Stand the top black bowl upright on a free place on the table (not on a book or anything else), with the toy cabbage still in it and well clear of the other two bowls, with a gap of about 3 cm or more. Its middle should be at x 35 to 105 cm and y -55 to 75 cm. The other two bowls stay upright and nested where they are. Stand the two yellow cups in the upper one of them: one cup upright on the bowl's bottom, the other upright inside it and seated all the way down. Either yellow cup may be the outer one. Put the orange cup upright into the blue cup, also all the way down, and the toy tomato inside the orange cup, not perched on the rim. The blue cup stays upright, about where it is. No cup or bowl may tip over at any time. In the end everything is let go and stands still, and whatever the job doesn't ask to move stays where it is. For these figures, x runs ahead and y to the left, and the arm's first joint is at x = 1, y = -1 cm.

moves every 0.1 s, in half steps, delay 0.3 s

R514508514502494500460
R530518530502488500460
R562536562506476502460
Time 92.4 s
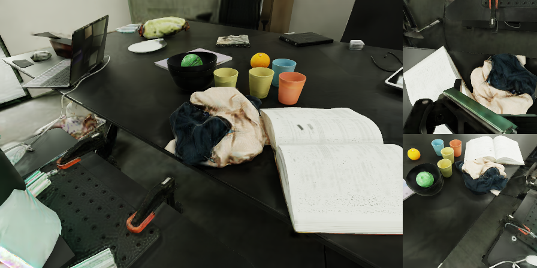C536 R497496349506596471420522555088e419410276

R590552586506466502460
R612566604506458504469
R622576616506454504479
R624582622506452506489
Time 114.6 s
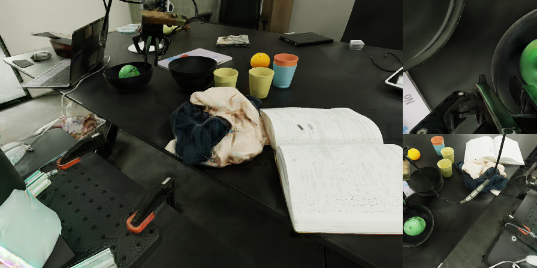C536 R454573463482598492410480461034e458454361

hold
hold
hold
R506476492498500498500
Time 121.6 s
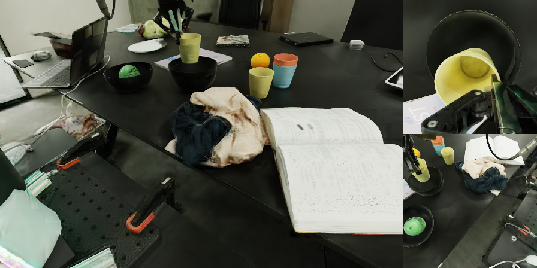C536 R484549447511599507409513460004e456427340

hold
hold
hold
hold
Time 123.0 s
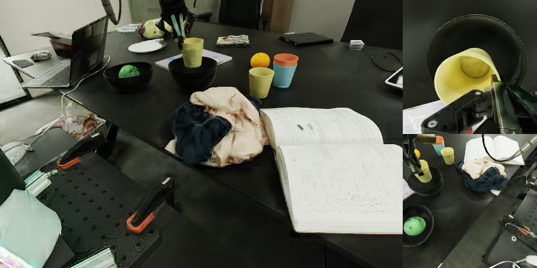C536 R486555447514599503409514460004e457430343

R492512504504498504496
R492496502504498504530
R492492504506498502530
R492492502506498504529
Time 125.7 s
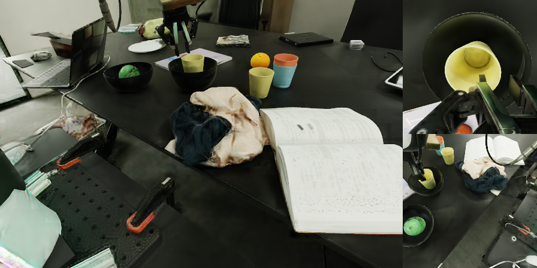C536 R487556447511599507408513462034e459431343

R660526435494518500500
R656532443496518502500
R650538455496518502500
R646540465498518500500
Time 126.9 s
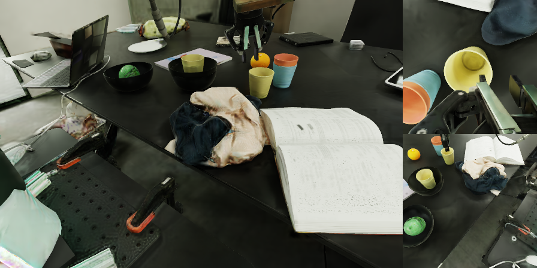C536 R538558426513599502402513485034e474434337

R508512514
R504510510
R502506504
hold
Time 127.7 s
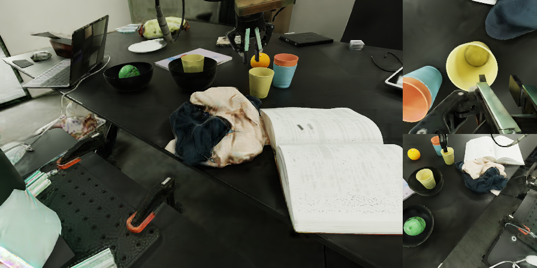C536 R539560429513599503402513484034e475437339

R498496494
R498496496
R498496496
R498496496
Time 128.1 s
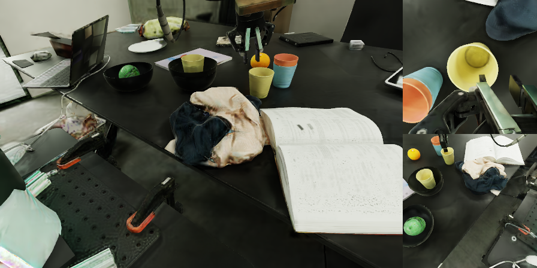C536 R539560428513599502402513484034e475437339

R498496496
R504520500498502498500
R512546506498502494500
R510560506
R510572510
R512568514
R516562516504502494500
R516544518504502494466
R516528518504502494466
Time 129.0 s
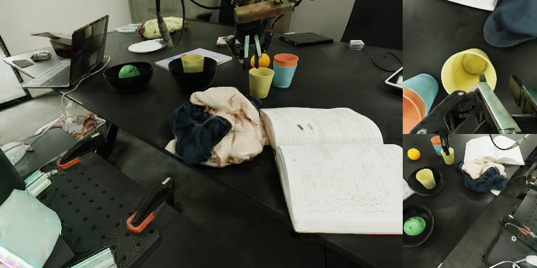C536 R539565427513599500402512484034e475439341

R508514514504502496469
R500506508506502500479
R500506508506502500490
R500508506
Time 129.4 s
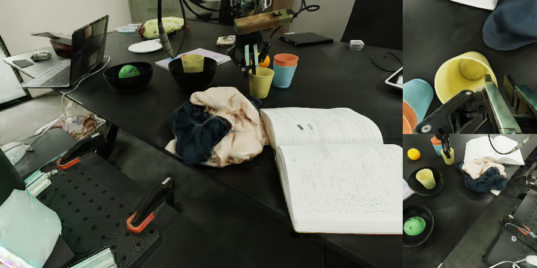C536 R539571427512599500402512484015e477442343

R490482504504504502500
R482458500504504504500
R468416512504504502496
R454382520504502500496
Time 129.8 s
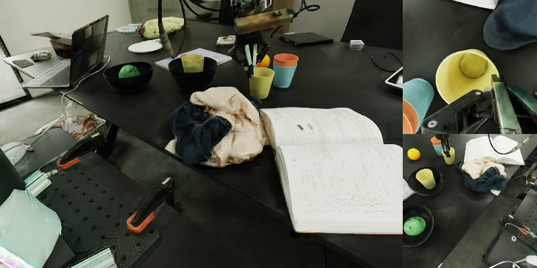C536 R539571427513599500402512484004e476441343

R420370530
R388372534
R360392535
R344410537
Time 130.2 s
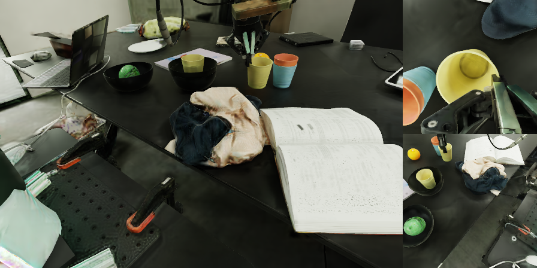C536 R536560430513599501402513483003e474437341

R340434539
R340450539
R344478539
R350502541
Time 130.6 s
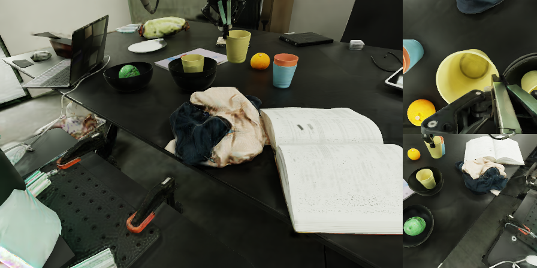C536 R517543438512599502402513483003e464429338

R384520532
R418530522
R464526510500504496497
R494520506500504496497
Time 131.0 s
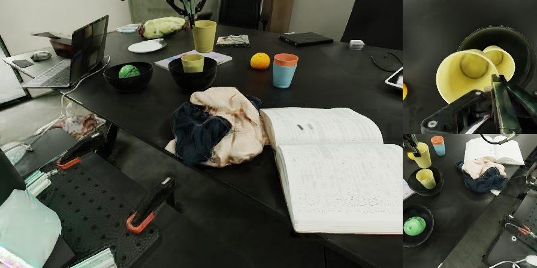C536 R492538446511599502402511483003e456425338

R510514504502504496497
R512510504502504496497
R512510506502504496497
R512510506502504496497
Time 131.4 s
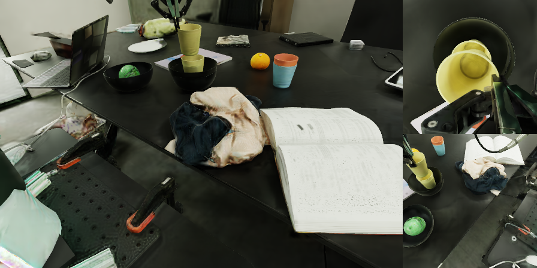C536 R483540447510599501402510483003e454426339

R510510506
R504508508
R500504510
R498500508
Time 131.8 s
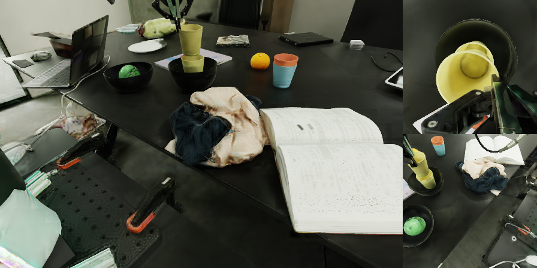C536 R485541447512599500402512484003e454426340

R500498506
R500498504
hold
hold
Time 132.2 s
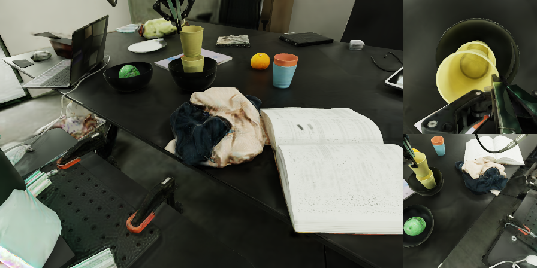C536 R485541448512599501402512485003e455426340

hold
R504524502502500496497
R506550504502500494497
R506574504
R502588500
R502582500
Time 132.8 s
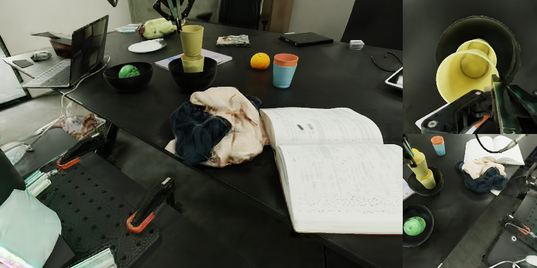C536 R485542449513599502402513485003e455427340

R504568502
R504552502
R504544502
R500524498498500498497
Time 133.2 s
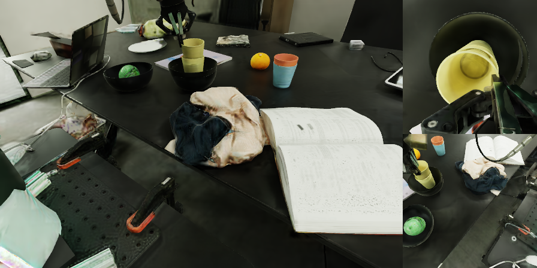C536 R485554449514599503402514485003e457431344

R496510494498500502497
R496504492498500502530
R496504492498500502530
R496504492498500502529
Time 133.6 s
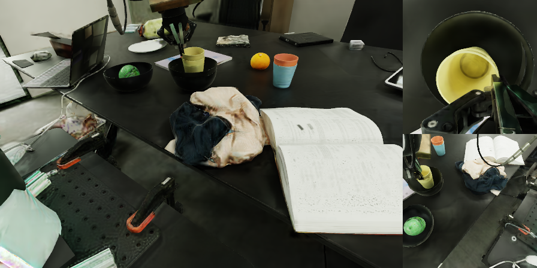C536 R485559449513599503402514485003e458434347

R496504492498500502519
R496504492498500502509
R496502492
R498502494
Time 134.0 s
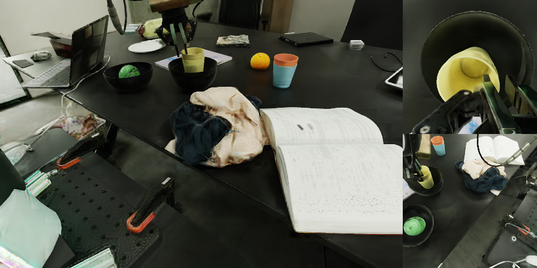C536 R485559449513599503402514485029e458434347

R498500494
R498500494
R498498496
R498498496
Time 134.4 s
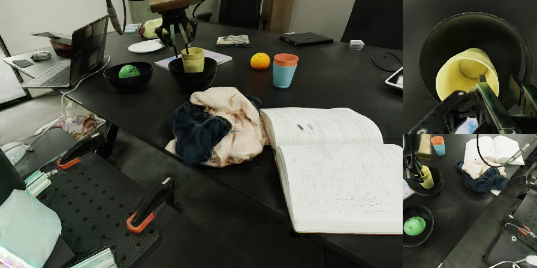C536 R485560449512599503402513486033e458434347

R500496498
R500496498
R500496498
R500496498
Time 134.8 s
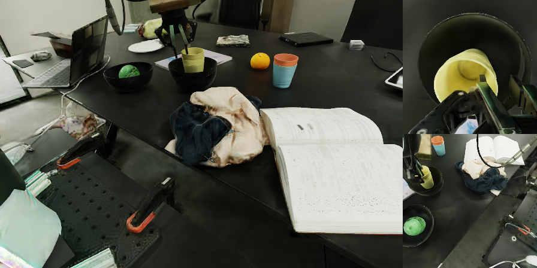C536 R485560449512599502402512485033e458434347

R500496498
R500496498
R500496498
R498474496498502502500
R494452496498504504500
R498444508502520504538
R500444522508534504538
R498460560514552508535
R498478596520564510525
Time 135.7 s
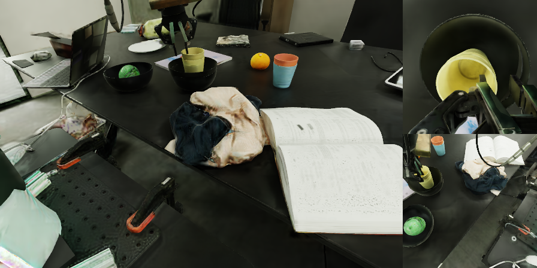C536 R485557449511599502402512486035e457433346

R497498634522570512516
R497518664522574514506
R499548680524582516500
R503572686526592518500
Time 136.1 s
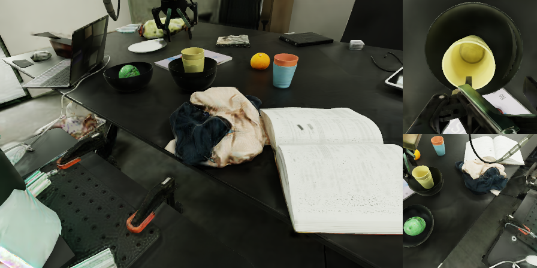C536 R484549455508599508401508510068e456432346

R507600672528598520500
R509618658530600520500
R512612626526582514500
R514596596522564510500
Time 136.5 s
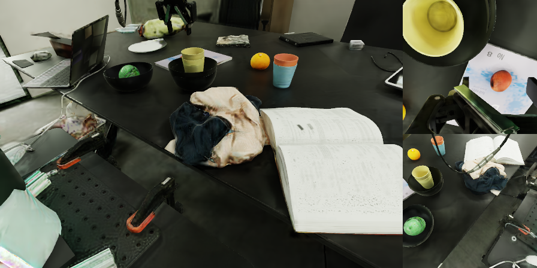C536 R482551476505598517412496548071e455444356

R514564566514540506500
R514536544510524504500
R514516532508514502500
R514510524506510500500
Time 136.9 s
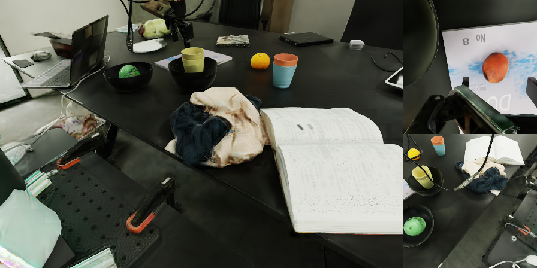C536 R482565491506597525437484576071e454460365

R510512518504508500500
R508516514504508500500
R506520512502506500500
R506516508
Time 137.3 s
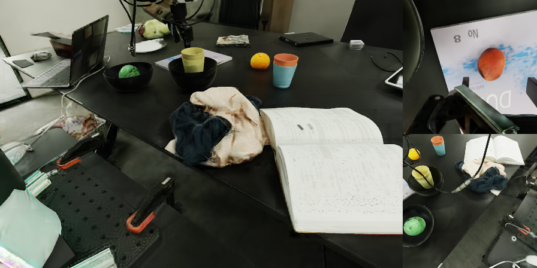C536 R483566494507596527441482579071e454464367

R504510506
R504502504
R502496502
R500494500
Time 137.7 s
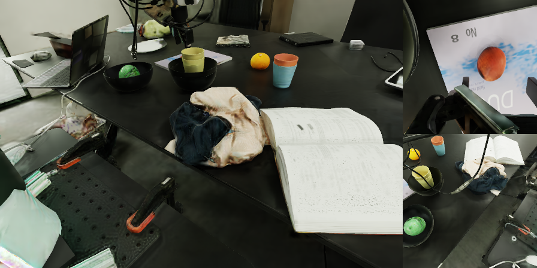C536 R483568495507596528444481580071e454467367

R500494498
R500498494
R500500494
R500500494
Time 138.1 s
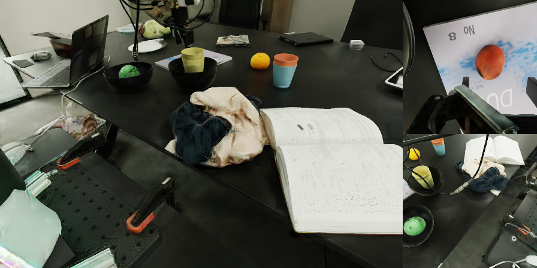C536 R484568496507596529444480580071e454468368

R500500494
R500500494
R500500494
R498504498502530508500
R496510502506560516500
R492528506506552516500
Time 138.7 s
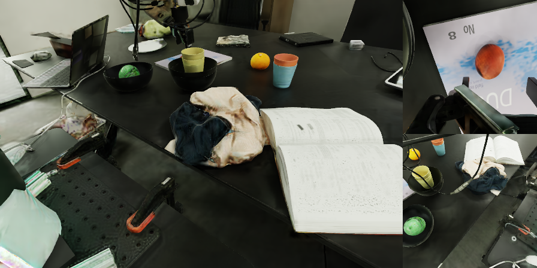C536 R484568497508595529443480580071e454468368

R484548510504532512500
R486562512502514510500
R494566516502504510500
R500562524504502508500
